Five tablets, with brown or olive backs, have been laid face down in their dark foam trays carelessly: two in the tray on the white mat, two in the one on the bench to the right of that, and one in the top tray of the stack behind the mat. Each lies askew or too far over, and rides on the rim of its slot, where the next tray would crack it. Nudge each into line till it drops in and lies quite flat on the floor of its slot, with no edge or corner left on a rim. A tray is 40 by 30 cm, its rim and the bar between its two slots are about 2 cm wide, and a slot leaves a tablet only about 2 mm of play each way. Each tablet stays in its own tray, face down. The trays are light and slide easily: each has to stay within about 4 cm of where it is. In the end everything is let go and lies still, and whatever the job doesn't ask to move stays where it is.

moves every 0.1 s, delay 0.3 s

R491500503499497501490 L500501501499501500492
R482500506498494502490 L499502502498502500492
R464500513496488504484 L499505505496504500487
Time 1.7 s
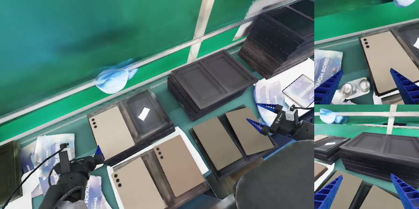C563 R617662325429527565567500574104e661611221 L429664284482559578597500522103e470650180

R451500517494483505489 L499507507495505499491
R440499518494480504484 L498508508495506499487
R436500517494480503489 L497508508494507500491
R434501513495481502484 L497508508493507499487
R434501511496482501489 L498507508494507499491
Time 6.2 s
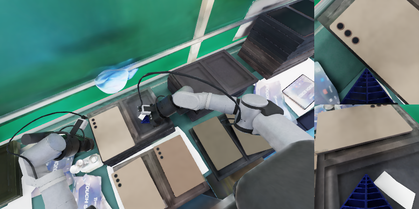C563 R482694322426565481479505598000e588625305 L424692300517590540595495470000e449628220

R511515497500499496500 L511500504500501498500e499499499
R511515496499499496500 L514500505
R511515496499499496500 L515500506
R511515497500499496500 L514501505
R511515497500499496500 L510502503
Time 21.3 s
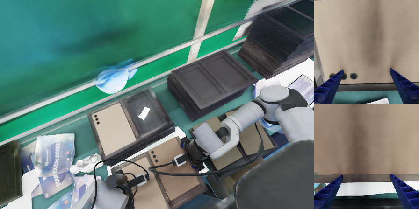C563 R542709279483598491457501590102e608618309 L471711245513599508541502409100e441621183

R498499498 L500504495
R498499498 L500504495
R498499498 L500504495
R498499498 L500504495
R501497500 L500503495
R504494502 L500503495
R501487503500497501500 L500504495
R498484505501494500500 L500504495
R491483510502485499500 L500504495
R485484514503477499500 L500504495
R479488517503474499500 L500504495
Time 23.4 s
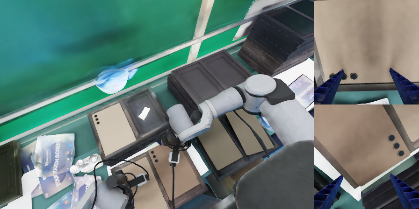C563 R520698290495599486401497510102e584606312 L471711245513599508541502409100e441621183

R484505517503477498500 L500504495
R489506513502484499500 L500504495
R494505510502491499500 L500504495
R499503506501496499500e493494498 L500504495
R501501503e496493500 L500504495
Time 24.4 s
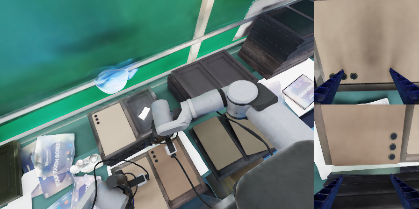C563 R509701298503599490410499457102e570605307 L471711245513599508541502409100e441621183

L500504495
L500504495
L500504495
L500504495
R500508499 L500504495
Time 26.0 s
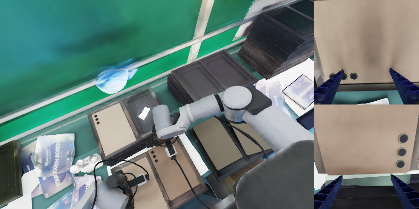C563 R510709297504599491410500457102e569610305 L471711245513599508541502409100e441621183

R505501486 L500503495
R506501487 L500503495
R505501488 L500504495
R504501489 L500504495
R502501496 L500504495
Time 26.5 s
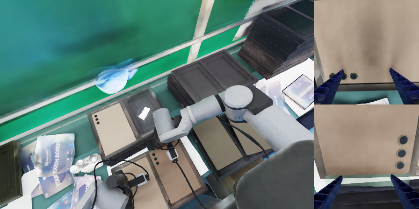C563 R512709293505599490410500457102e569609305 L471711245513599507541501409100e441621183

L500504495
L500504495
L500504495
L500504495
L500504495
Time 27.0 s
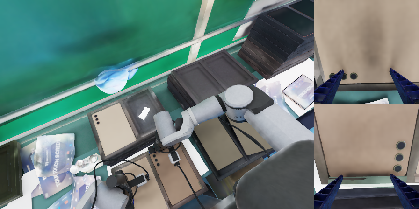C563 R514709290505599490410500457102e571609306 L471711245513599507541501409100e441621183

L500504495
L500504495
R501495501 L504493500499499498500
R502490501 L508483504500499497500
R507482505501501501500 L528475515503500494500
R512477509 L544473524505501491500
R519478514502500501500 L560480529506501487500
R523481516503500501500 L563486532507501486500
R528487518504499501500 L567492531507501486500
R529490519503499501500 L567495532506501486500e526537523
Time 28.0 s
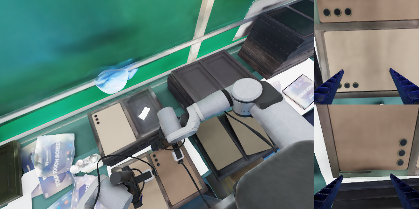C563 R518703293504599491409500458102e576605309 L484702251523597511542500409100e442623187

R530494519503500502500 L567498532506501486500e531537524
R530496520503500502500 L565500533506500487500
R531498518503500501500 L566503533505499487500
R530498520503500501500 L566504533505500487500
R531499519503500501500 L564507533505500488500
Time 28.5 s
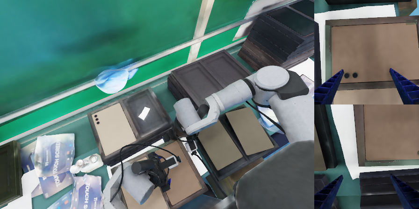C563 R532697303501600497410500457102e591598315 L519698267546586521541500409100e454640198

R531500520503500502500 L563510533505500488500
R531501519503500502500e535499497 L557516530504499489500
R531502520503501501500e534500495 L551522528504499491500
R529502519503501501500 L534522519502499494500
R529502520503500502500 L520519511501499497500
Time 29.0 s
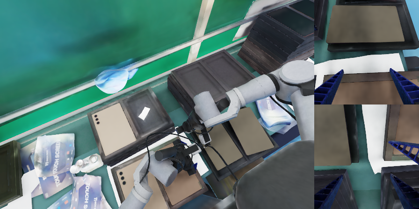C563 R546696312499600503410500457102e607594315 L549700283563572528541500409100e471651209

R531504520503500502500 L507513506
R532506520503501501500 L504509502
R528508518503500501500 L500507501e495497506
R526509517503500501500 L501505499e493496506
R520508513 L497507498
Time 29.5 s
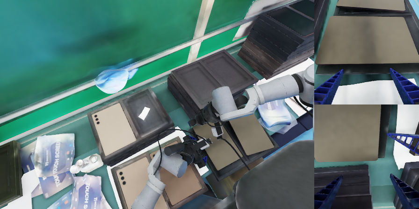C563 R563698324495599509409500458102e624592312 L565709292569565532542500409100e483655214

R513507509e510505495 L496509496
R505504505e506505497 L496507496
R502501503 L496507496
R500499502 L496507497
R500499502 L496507497
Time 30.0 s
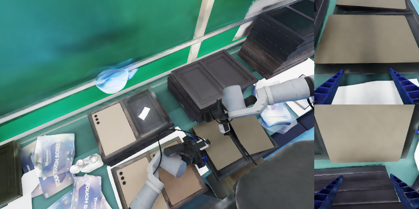C563 R573702330494599512409500458102e631592309 L566711292570563533542501409100e481654215

R500499502 L496507497
L496507497
L496507497
L496507497
L496507497
R500508500 L496508496
R500516499 L495509495
R499520496 L494511495
R500519497 L494512494
R500514498 L493514493e493497501
R501510498 L493515493e493497502
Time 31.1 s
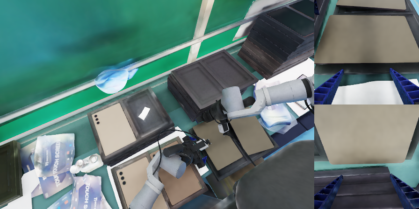C563 R573705331494599513409500458102e631594309 L566711292570563533542501409100e481654215

R501505495 L493515492498501503500
R502503492 L492515492497501503500
R503502489 L492515492497501503500
R505503489 L492515492498501503500
R505503488 L492515492498501503500
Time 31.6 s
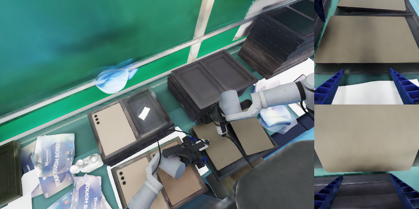C563 R574710330494599513409500458102e630598309 L566711292571562534543500410100e479653215

R506502487 L492515492498500503500
R506502486 L492515492497500503500
R506502487 L492515492497501504500e495497502
R506502486 L492515492498501504500e494497502
R507502486 L492515492498501503500
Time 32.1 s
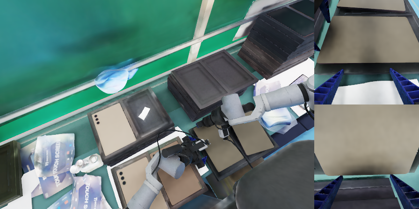C563 R575710326494599513409500458102e632598308 L566711292572561534543500410100e479653216

R505502487 L492515492498500503500
R504501490 L492515492498501504500
R502501493 L492515492498501504500
R502501496 L492515492498501504500
R501501497 L492515492498501504500
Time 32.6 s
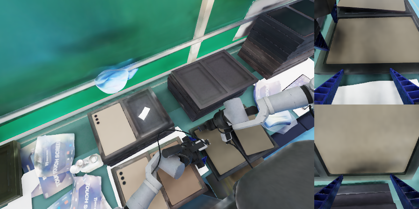C563 R577711322494599513409500458102e634597307 L566711292572561534543500410100e478652216

R501501497 L492515492498501504500
R501501497 L492515492498501504500
R500501498 L492515492498501504500
R500500499 L492515492498501503500
L492515492498501503500
L492515492497500504500
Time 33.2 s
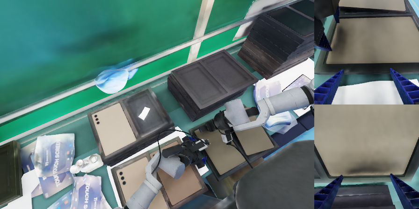C563 R578711321494599513409500458102e634597307 L566711292571561534543500410100e478652216

L492515492497500504500
L493515492498501504500
L493515492498501503500
L493515492498501503500
L492515492498501503500
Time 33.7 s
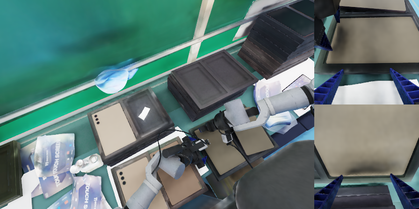C563 R578711320494599512409500458102e634597307 L566711292571561534543500410100e478652216

L492515492498501504500
L492515492497501504500
R503492501499502500500 L492515492497501504500
R506483503499504499500 L492515492498501503500
R518479511497513499500 L492515492498500503500
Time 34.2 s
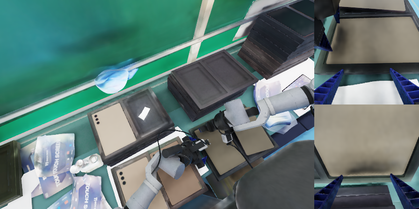C563 R578711320494599512409500458102e634597306 L566711292571561534543500410100e478652216

R529479514494521500500 L492515492497500503500
R542486520494527500500 L492515492497501504500
R547492521494530500500 L492515492498501504500
R552497519494531500500 L492515492498501504500
R554499518495531501500 L492515492498500503500
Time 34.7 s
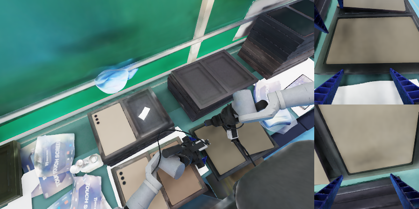C563 R588703323497600505402499480102e639590304 L566711292572561534543500409100e478652216

R556500516495531501500e517495484 L492515492498500503500
R558500515495531501500 L492515492498501503500
R559499514496531501500 L492515492498501504500
R560498514497530500500 L492515492497500504500
R561498512498530500500 L492515492497501504500
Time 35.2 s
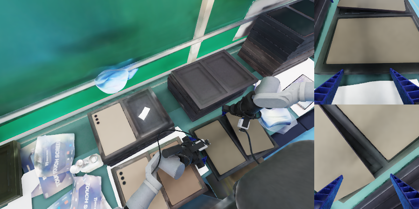C563 R613702330495600495406498535102e648584296 L566711292572561534543500409100e478652216

R562499511498530501500 L492515492498501504500
R561500509498528501500 L492515492498501503500
R559501507498526500500 L492515492498501503500
R541503505499518500500 L492515492497500503500
R528504503500512499500 L492515492497500504500
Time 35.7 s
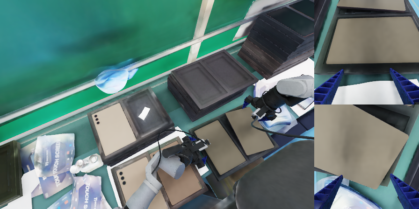C563 R642701336488599492438498578102e652583292 L566711292571561534542500409100e478652217

R512503501500506500500 L492515492497500504500
R505501500 L492515492498501504500
L492515492498501503500
L492515492498501503500
L492515492497500503500
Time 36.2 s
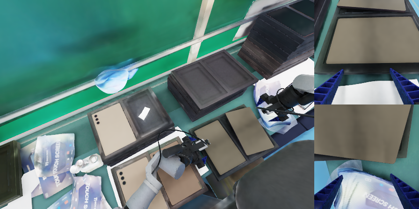C563 R658702337486599494459500591102e653586291 L566711292571562534543500410100e478652217

L492515492497500503500
L492515492498501504500
L492515492498501504500
R499508500 L492515492498501503500
R498516500 L492515492498501503500
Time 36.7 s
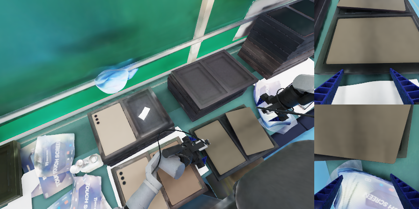C563 R658702337486599494459500591102e653587292 L566711292571561534543500410100e478652217

R499519500 L492515492497500503500
R501518500 L492515492497500504500
R502513500 L492515492497500504500
R502508500 L492515492498501504500
R499503500 L492515492498501503500
R494501500 L492515492498501503500
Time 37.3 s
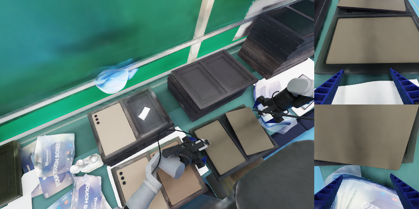C563 R657709337486599494459500591102e652592293 L566711292571561534543500410100e478652217

R492500499 L492515492497500503500
R493499499500499500500 L492515492497500504500
R492499498 L492515492498501504500
R491500498 L493515492498501503500
R491500498 L492515492498501503500
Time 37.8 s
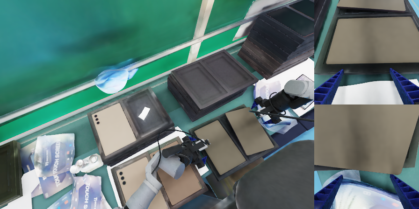C563 R655711337486599494459500591102e651593294 L566711292571561534543500410100e478652217

R491499498 L492515492497500503500
R491499498 L492515492497500504500
R491500498 L492515492498501504500
R491500498 L492515492498501503500
R491499498 L492515492498501503500
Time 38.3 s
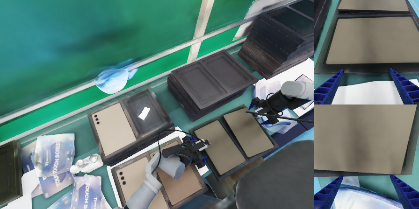C563 R651710336486599494458500591102e651591294 L566711292571561534543500410100e478652217

R492499498 L492515492497500503500
R494500499 L492515492497500504500
R497500500 L492515492498501504500
L492515492498501503500
L492515492498501503500
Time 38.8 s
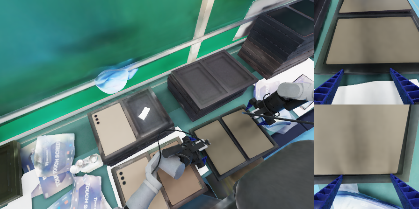C563 R646711335486599494458500591102e651590294 L566711292571561534543500410100e478652217

L492515492497500503500
L492515492497500504500
L492515492498501504500
L492515492498501504500
L492515492498501503500
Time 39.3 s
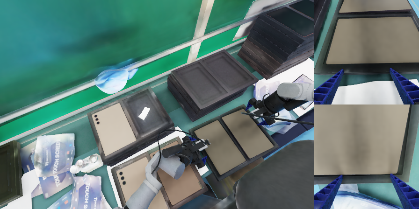C563 R646711335486599494458500591102e651590294 L566711292571561534543500410100e478652217

L492515492498501503500
L492515492497500503500
L492515492497500504500
L492515492498501504500
L492515492498501503500
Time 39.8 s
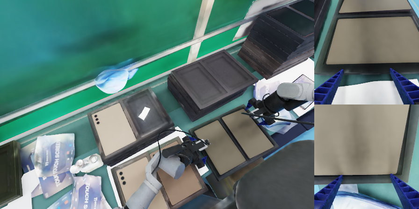C563 R646710335486599494458500591102e651590294 L566711292572561534542500409100e478652217

L492515492498501503500
L492515492497500503500
L492515492497500504500
L492515492498501504500
L492515492498501504500
